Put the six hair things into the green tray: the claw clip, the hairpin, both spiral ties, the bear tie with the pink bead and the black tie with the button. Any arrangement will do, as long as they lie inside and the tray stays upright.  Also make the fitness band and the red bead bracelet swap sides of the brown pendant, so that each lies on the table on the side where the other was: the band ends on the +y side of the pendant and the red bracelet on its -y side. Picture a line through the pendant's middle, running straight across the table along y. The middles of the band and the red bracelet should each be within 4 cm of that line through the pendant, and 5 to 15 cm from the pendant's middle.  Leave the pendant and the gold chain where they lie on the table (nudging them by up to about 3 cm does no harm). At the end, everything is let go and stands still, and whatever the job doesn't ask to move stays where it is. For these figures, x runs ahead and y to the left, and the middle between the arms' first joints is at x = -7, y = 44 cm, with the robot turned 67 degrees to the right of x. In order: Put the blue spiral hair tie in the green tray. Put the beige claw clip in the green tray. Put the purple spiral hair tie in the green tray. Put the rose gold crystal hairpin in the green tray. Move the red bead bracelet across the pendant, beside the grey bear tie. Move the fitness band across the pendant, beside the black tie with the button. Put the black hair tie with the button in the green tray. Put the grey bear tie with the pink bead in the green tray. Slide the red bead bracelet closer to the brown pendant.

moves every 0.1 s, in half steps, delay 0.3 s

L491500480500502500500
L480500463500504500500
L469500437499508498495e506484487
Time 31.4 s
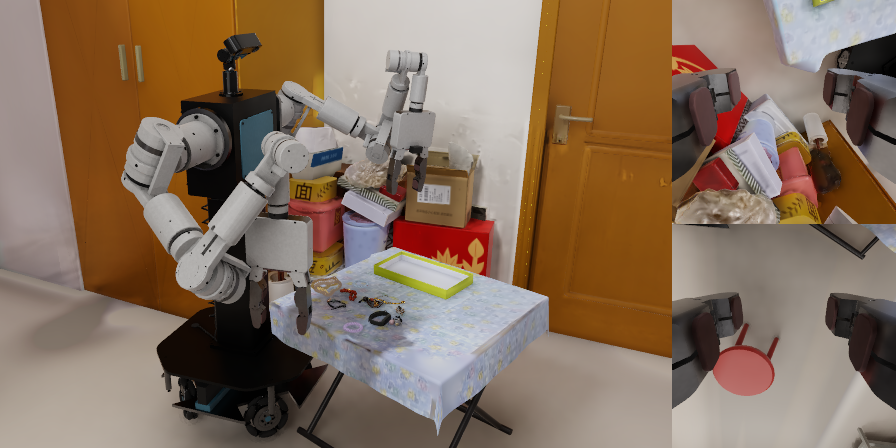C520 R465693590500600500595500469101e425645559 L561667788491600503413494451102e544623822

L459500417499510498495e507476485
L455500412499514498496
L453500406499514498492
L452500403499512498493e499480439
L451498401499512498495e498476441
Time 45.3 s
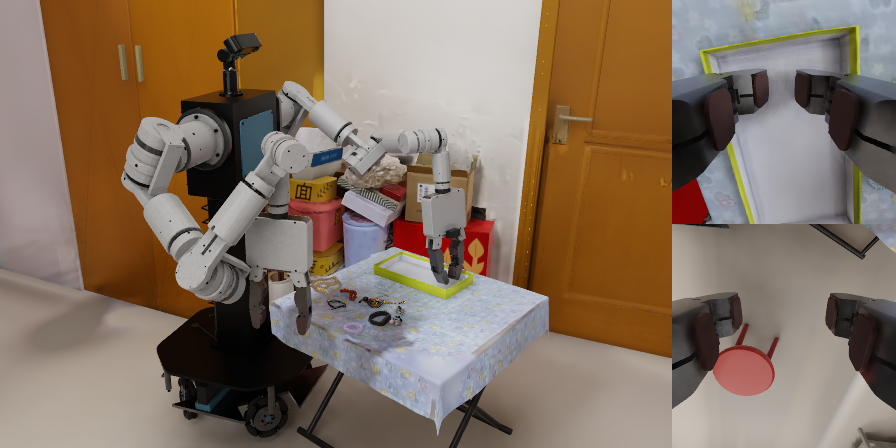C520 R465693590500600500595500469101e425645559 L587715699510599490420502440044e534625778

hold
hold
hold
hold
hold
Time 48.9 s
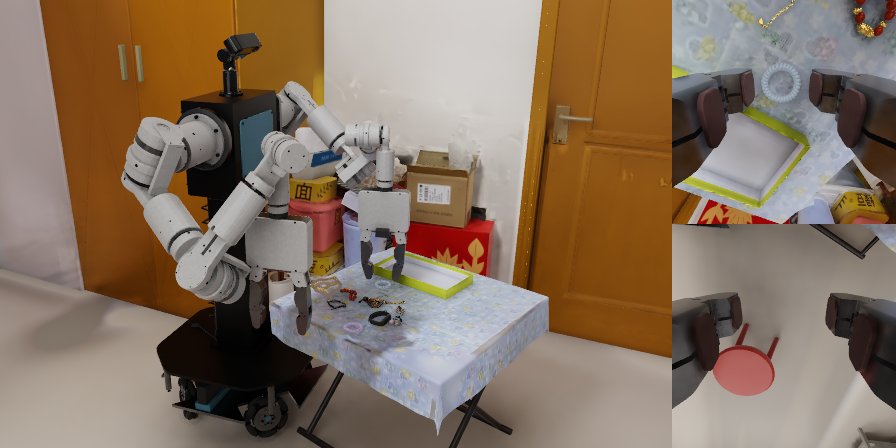C520 R465693590500600500595500469101e425645559 L535711700501600500402501522072e528635774

L500504500
L501504502
L501504502
L500506500498502501500
L500506500e491514499
L501506502e490514495
hold
L500502500
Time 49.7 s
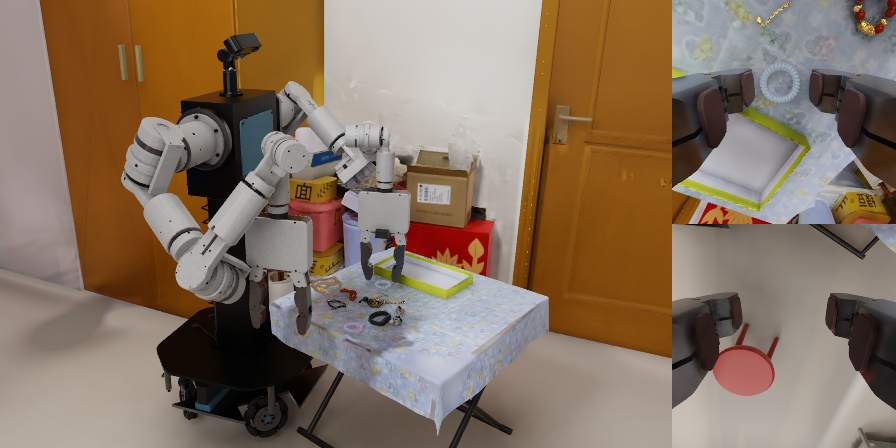C520 R465693590500600500595500469101e425645559 L535712701501600500403501523072e528636774

L500504500
L500506500
L500506500
L500504500
L500504500
L500506500
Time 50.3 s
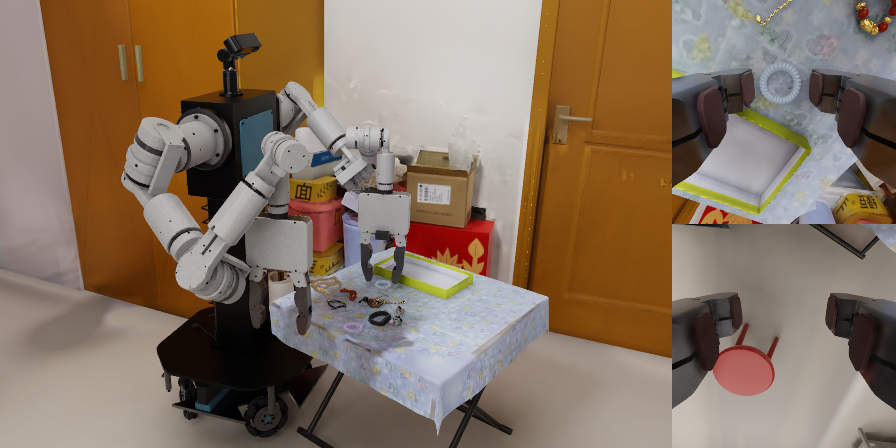C520 R465693590500600500595500469101e425645559 L535714701500600499403501523072e527638774

L500506500
L500504500
L500504500e492508495
L501506502e492510495
L497506499
L500506500
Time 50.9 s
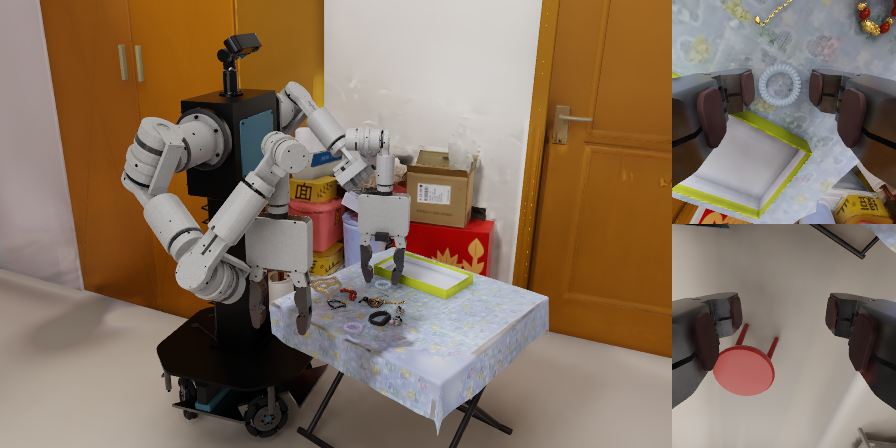C520 R465693590500600500595500469101e425645559 L535715700501600499403501523072e526639774

L500504500
L500504500
L500504500
L500504500
L500504500
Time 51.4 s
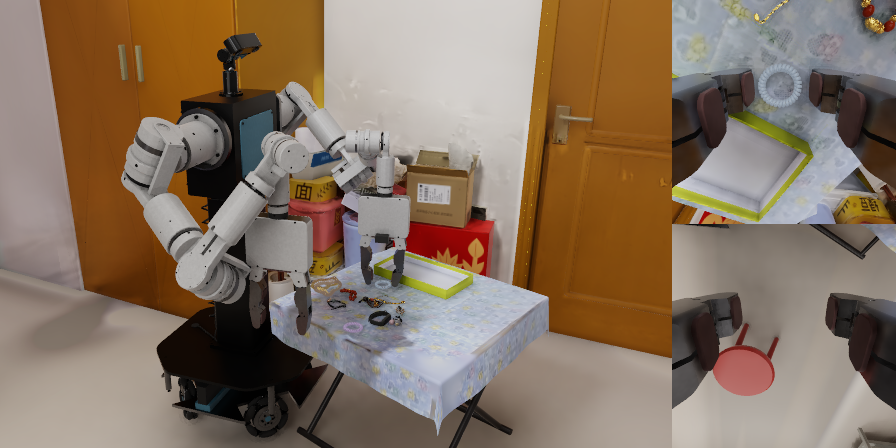C520 R465693590500600500595500469101e425645559 L535716700500600499403501523072e525640774

hold
L500504500
hold
hold
L501502502
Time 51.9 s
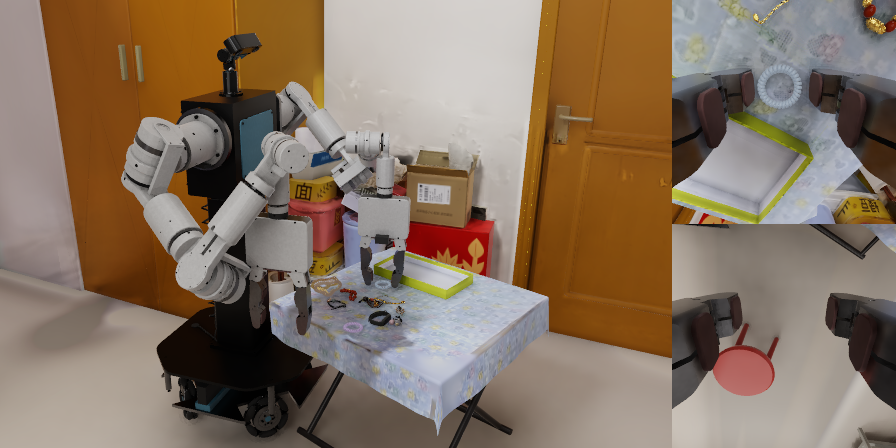C520 R465693590500600500595500469101e425645559 L535717700500600499403501523072e525640774

L501504502
hold
L500502500
L500502500
L500504500e492506495
Le492506495
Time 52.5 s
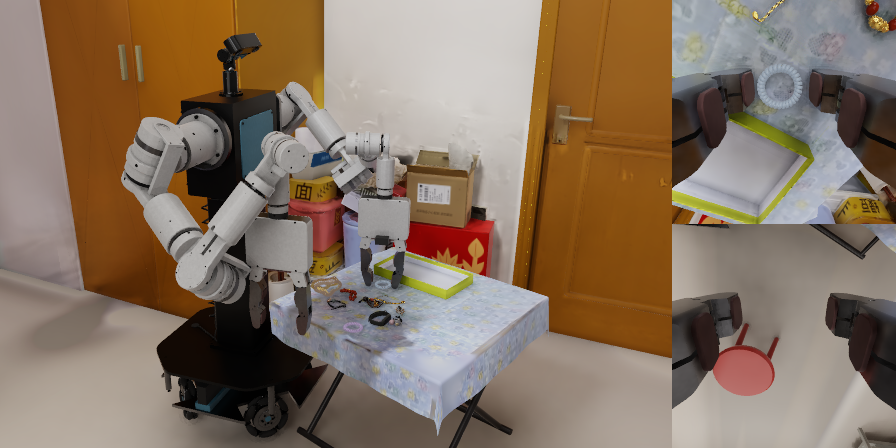C520 R465693590500600500595500469101e425645559 L535718701500600499403501523072e525641775

L497504499
hold
L500500500
hold
L500500500
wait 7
L500500500500500500490
L500502500499500498490
L500504500499500498490
L498504501500500500491
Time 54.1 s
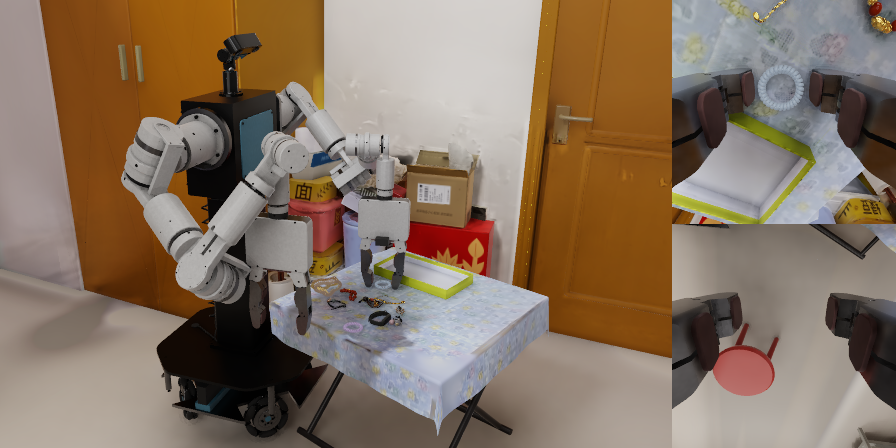C520 R465693590500600500595500469101e425645559 L535718700501600499403501523067e524642774

hold
hold
L500502500500500500496
L500502500500500500495
L500502500500500500506
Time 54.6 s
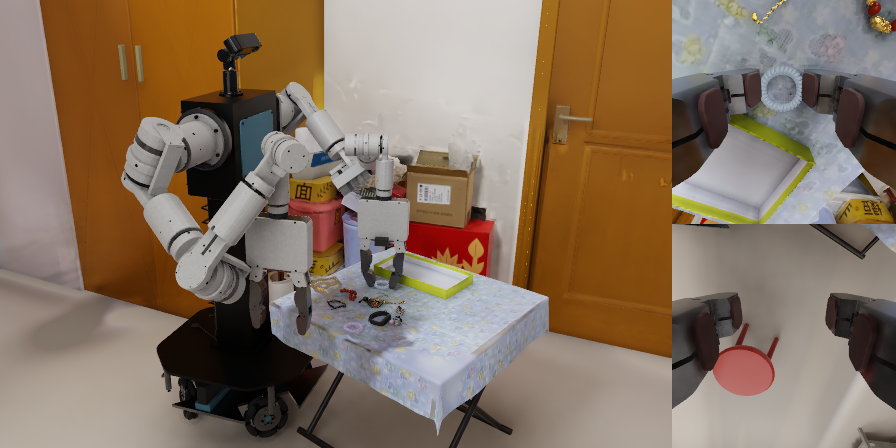C520 R465693590500600500595500469101e425645559 L535719700501600499403501523050e524642775

hold
L500500500500500500496
L500502500500500500495
L500502500500500500505
hold
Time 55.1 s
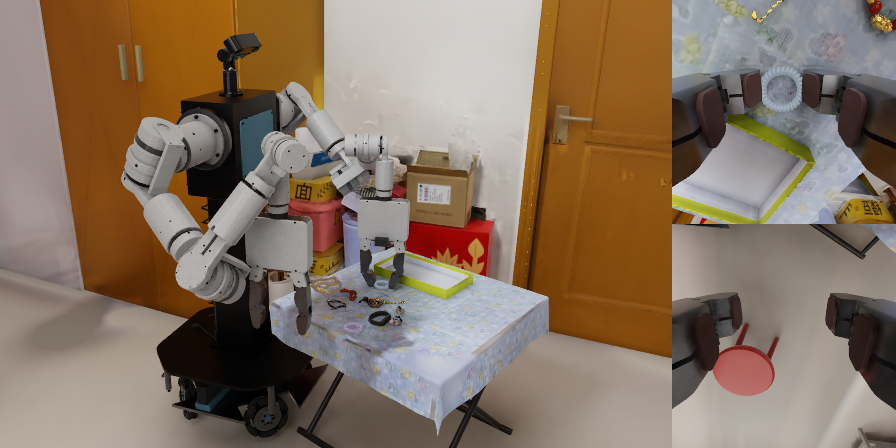C520 R465693590500600500595500469101e425645559 L535719700501600499403501523043e524643775

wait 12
L500498500
hold
L500494500
L500490500
L500480500
L500472500
L501460497494500496500
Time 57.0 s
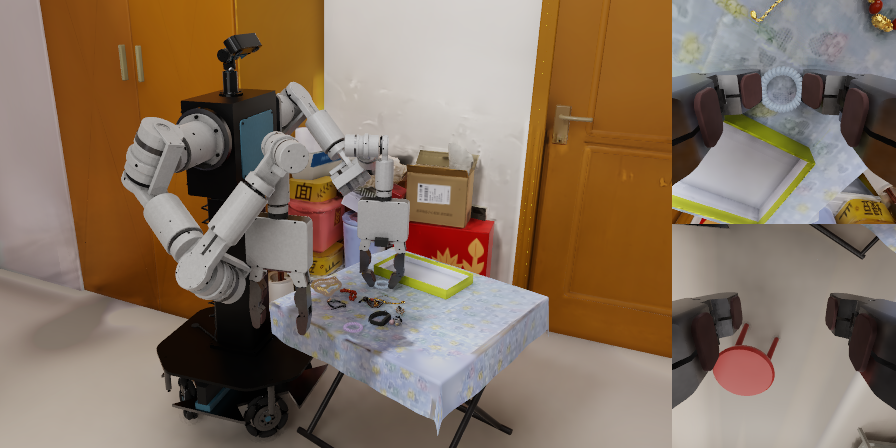C520 R465693590500600500595500469101e425645559 L535719701501600499403501523038e524643775

L501448497488500491500
L499468498492500496500
L499492498
hold
hold
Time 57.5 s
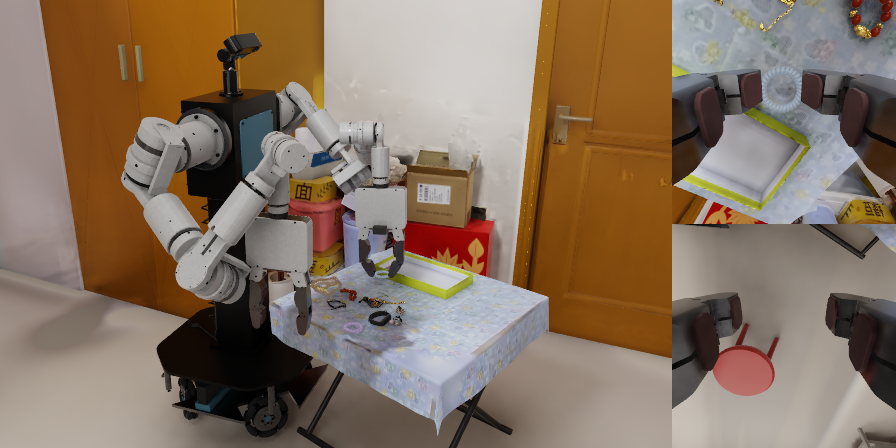C520 R465693590500600500595500469101e425645559 L535709700504600495403505523038e525641775

hold
L508486504
L515474505500502500500
L545472511502508499500
L568474518503512501500
L583484523503512501500
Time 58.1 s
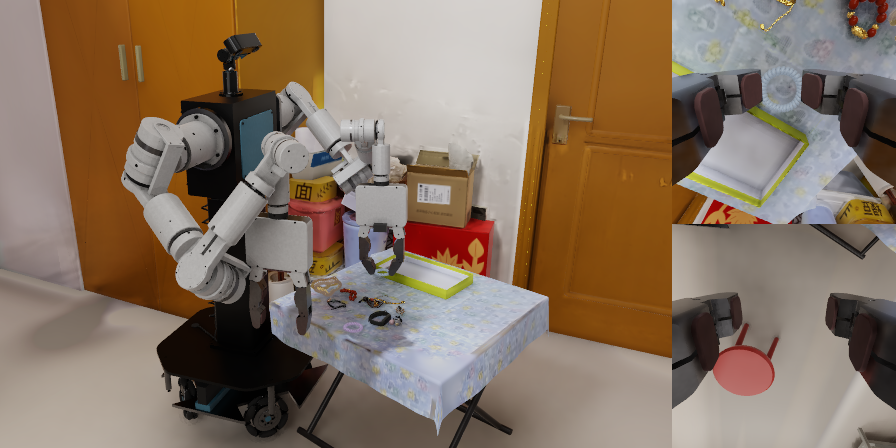C520 R465693590500600500595500469101e425645559 L535707701504600494403505523038e526640776

L591492527503512501500
L591496528504512501500
L592498530504512501500
L589508527503512501500
L587518528503512501500
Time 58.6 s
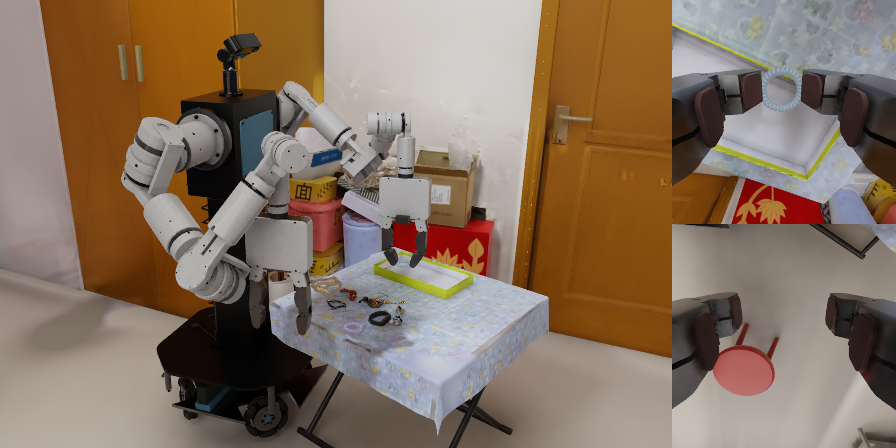C520 R465693590500600500595500469101e425645559 L555703706502600497407503535038e533630779

L566532523503510501500
L549542516503506501500
L527540509
L512538509
L505528502
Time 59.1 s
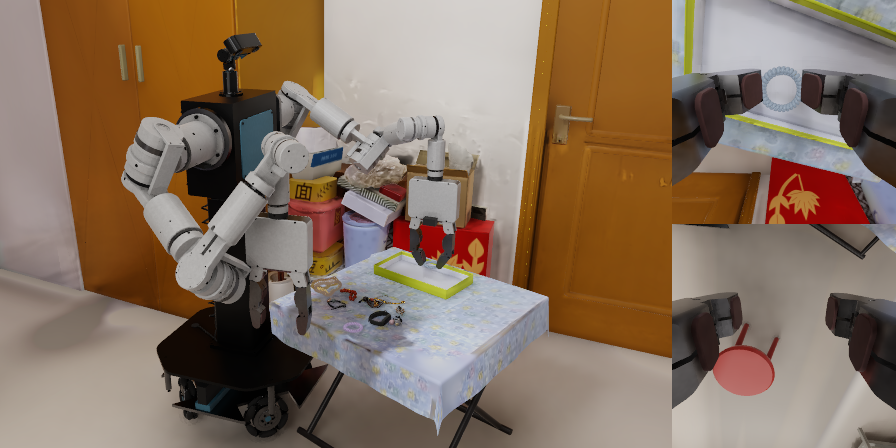C520 R465693590500600500595500469101e425645559 L576708713501600499411501546038e537621781

L500518500
L498508501500502500517
L500502500500502500517
L500500500500500500518
L500500500500500500516
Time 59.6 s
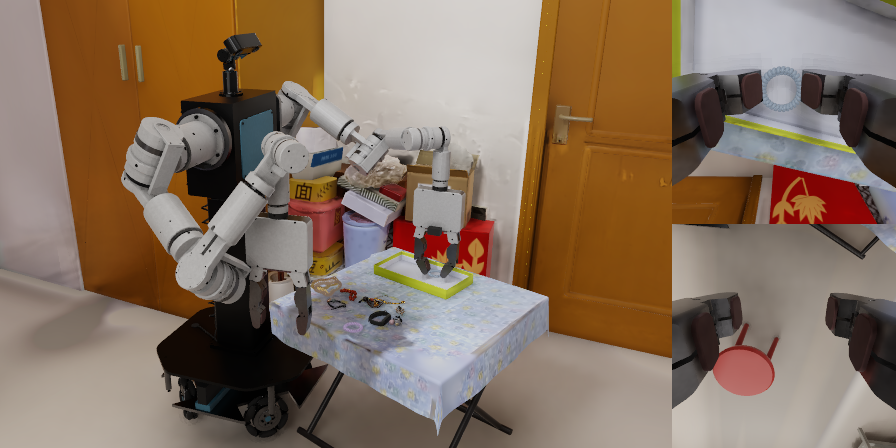C520 R465693590500600500595500469101e425645559 L579715713501600499412501547044e537623781

hold
hold
hold
hold
hold
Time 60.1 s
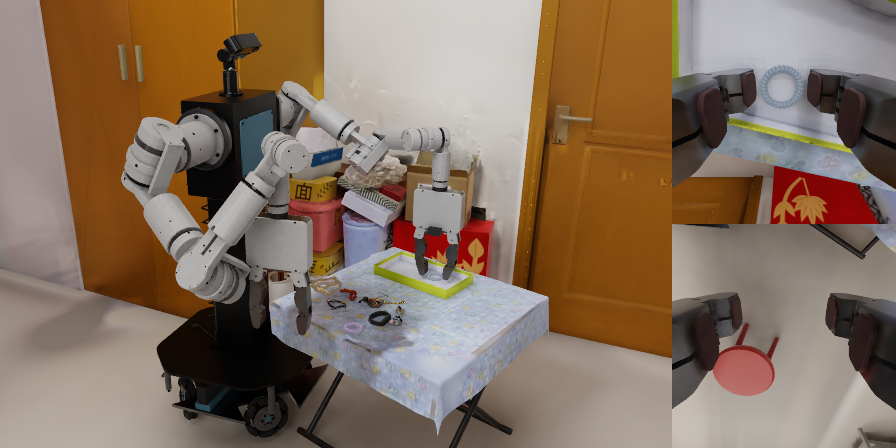C520 R465693590500600500595500469101e425645559 L579715713501600499412501547068e537623782

hold
hold
hold
hold
hold
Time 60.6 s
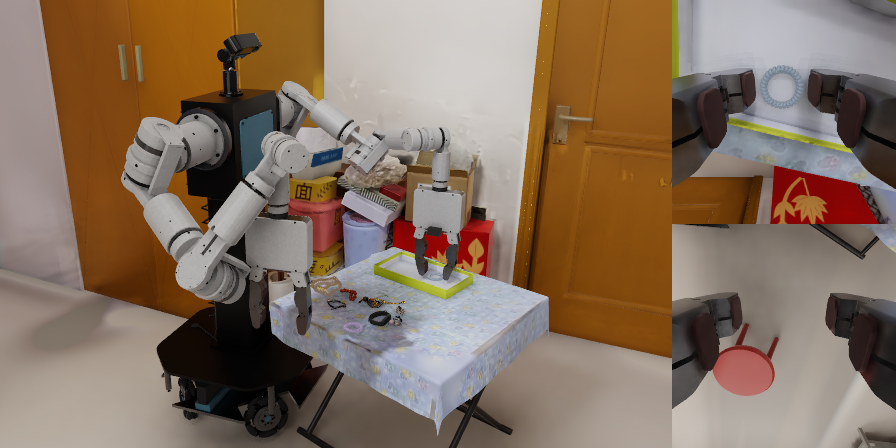C520 R465693590500600500595500469101e425645559 L579715713501600499412501547068e537623782

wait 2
L497482499
L496466499
L481450494500506500500
L461440487498510501500
L434454477496514499500
L413470472496520499500
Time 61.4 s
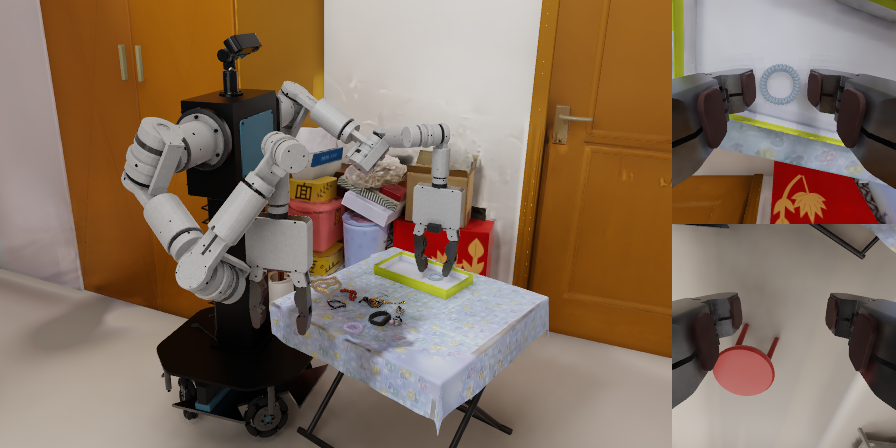C520 R465693590500600500595500469101e425645559 L578711714501600500412501548068e537622782

L402488470496524499507
L401500472496524499507
L397500469496524501505
L397500469496524501500e475536477
L397500469496524499500e472536476
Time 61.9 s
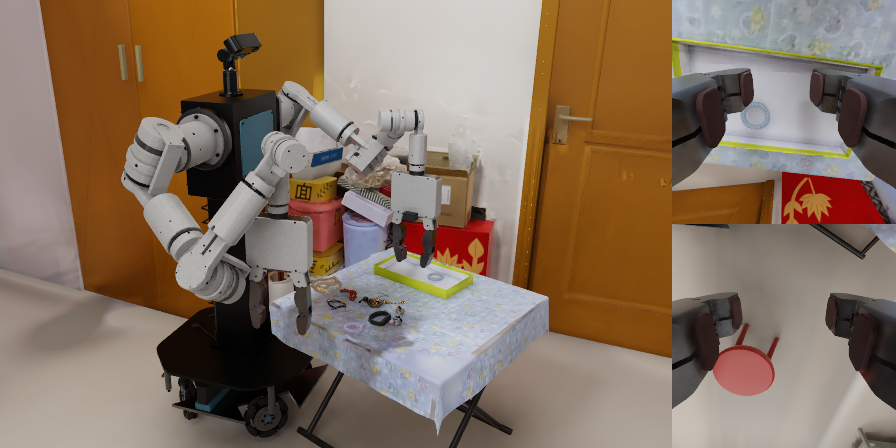C520 R465693590500600500595500469101e425645559 L557702707501600496422503562074e536626781

L397500467496524499505
L398502471496524499505
L398502471496522499500
L398502471496522499500
L395500470496524499500
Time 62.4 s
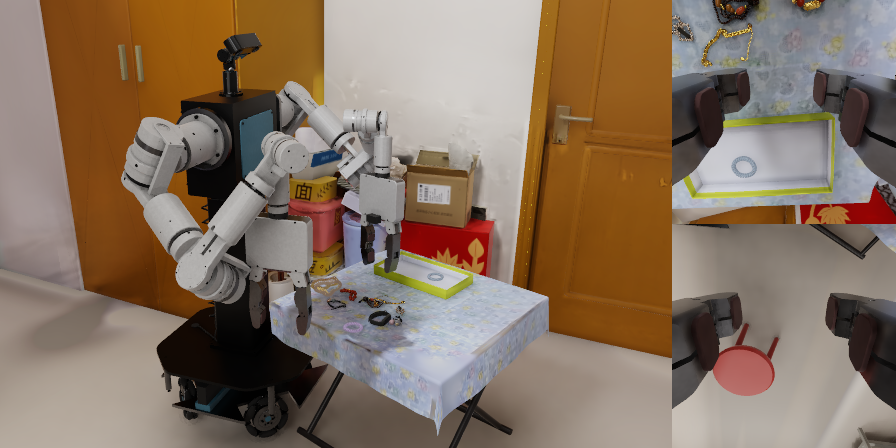C520 R465693590500600500595500469101e425645559 L530702699499600492437505578082e529634776

L395500470496524499500
L398500471495524498500
L417500477495520498500
L436500483497514499500
L469500490500506500500
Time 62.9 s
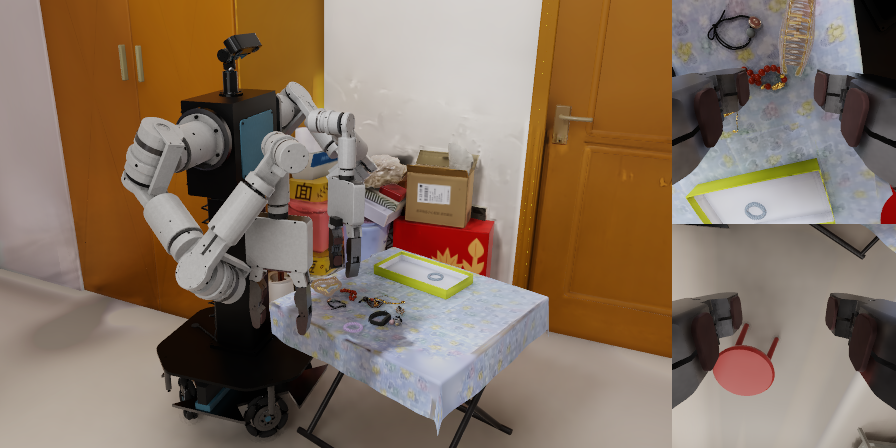C520 R465693590500600500595500469101e425645559 L502702691498599489456509589083e522639768

L489500498
hold
hold
hold
L499506503498498501500
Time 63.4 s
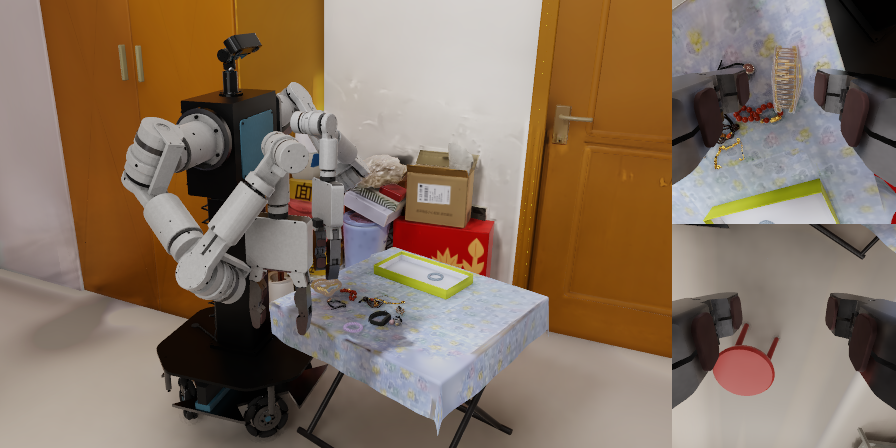C520 R465693590500600500595500469101e425645559 L491702688498599488463511592083e516642763

L498514505498494501500
L498528505
L496538501
L496538501
L496534499
L496526499
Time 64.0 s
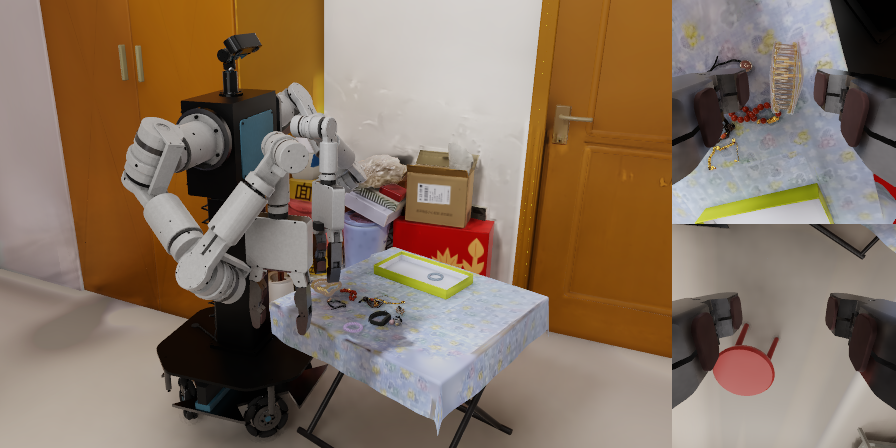C520 R465693590500600500595500469101e425645559 L491706689498599486461512591083e513647764

L496518501
L498508501
hold
hold
hold
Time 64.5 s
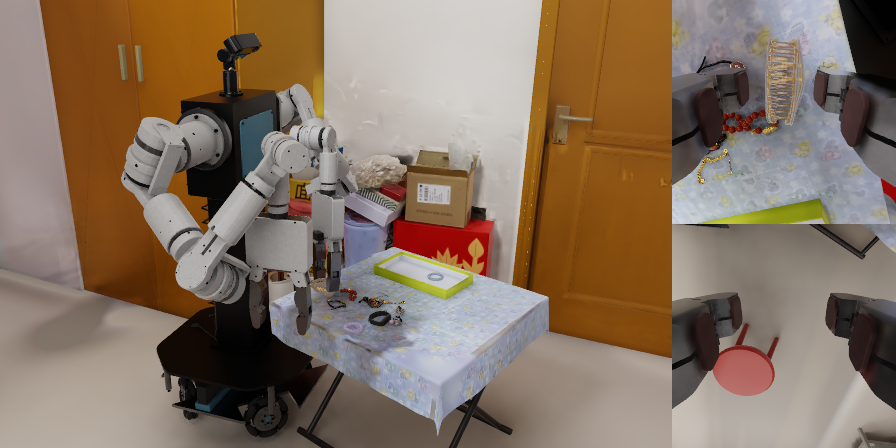C520 R465693590500600500595500469101e425645559 L491713689498599486461512591083e507654765

L500500500500500500484
L500502500500500500484
hold
hold
hold
hold
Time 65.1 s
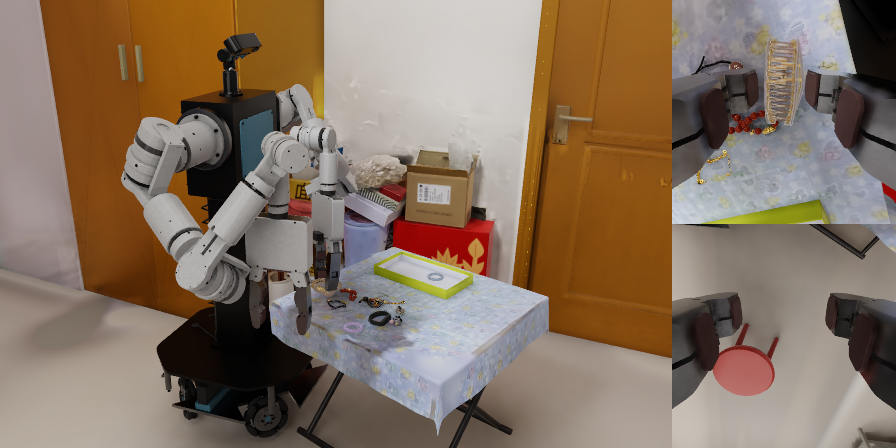C520 R465693590500600500595500469101e425645559 L491713689498599486461512591065e506655765

hold
hold
hold
hold
hold
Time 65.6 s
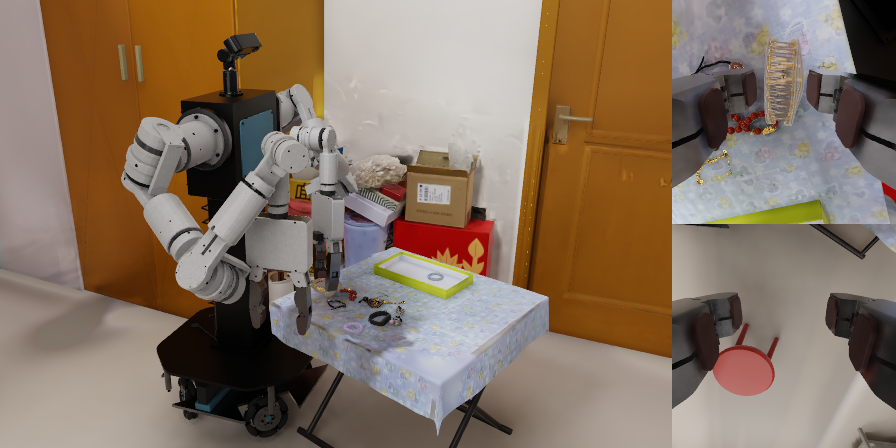C520 R465693590500600500595500469101e425645559 L491713689498599486461512591067e506655765

hold
hold
hold
hold
hold
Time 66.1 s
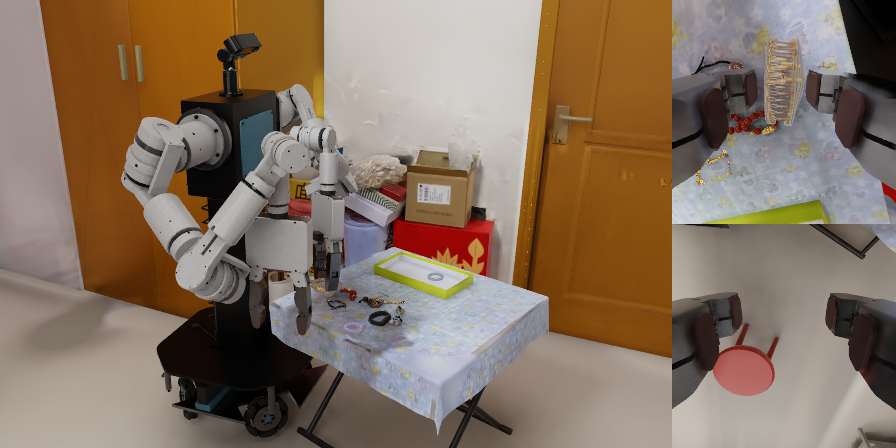C520 R465693590500600500595500469101e425645559 L491713689498599486461512591067e506655765

hold
L500500500500500500484
L500500500500500500485
hold
hold
hold
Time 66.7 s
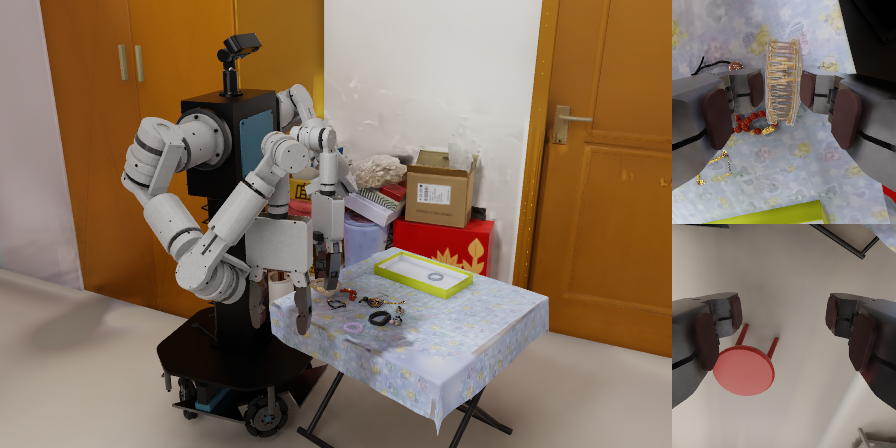C520 R465693590500600500595500469101e425645559 L491713689498599486461512591051e506655765

hold
hold
hold
hold
hold
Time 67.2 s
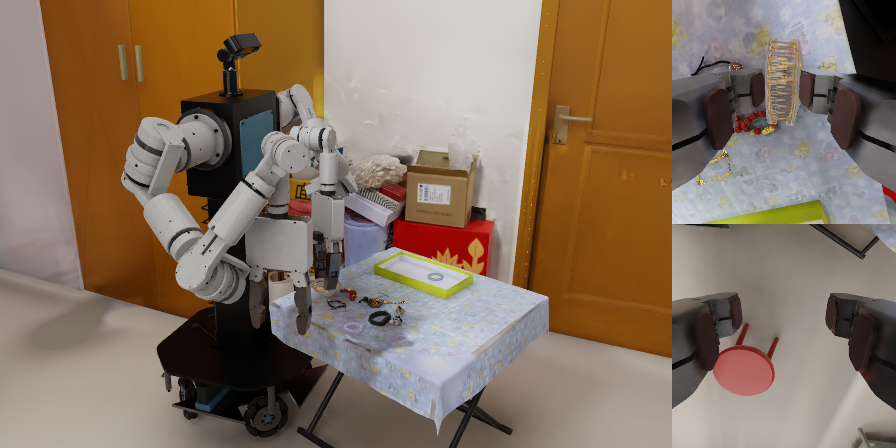C520 R465693590500600500595500469101e425645559 L491713689498599486461512591050e506655765

hold
hold
hold
hold
hold
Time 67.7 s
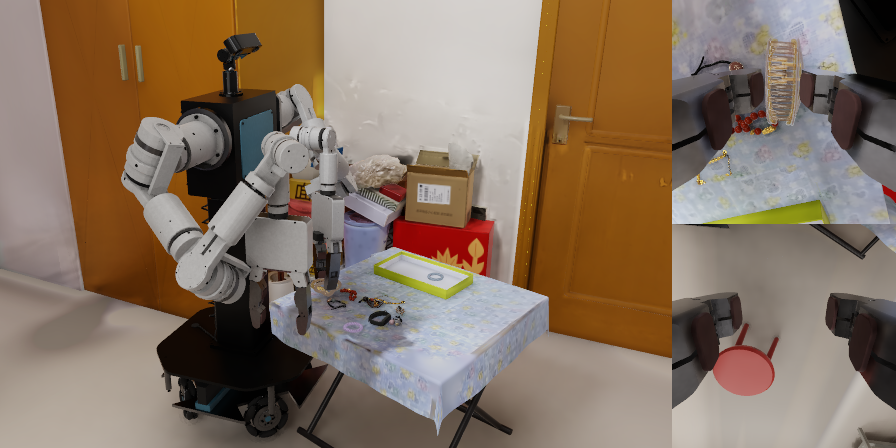C520 R465693590500600500595500469101e425645559 L491713689498599486461512591051e506655765

hold
hold
hold
hold
hold
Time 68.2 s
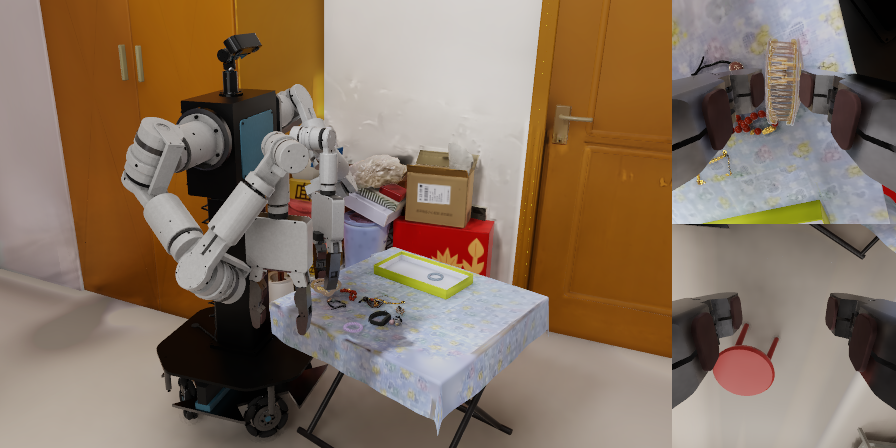C520 R465693590500600500595500469101e425645559 L491713689498599486461512591050e506655765

hold
hold
hold
hold
hold
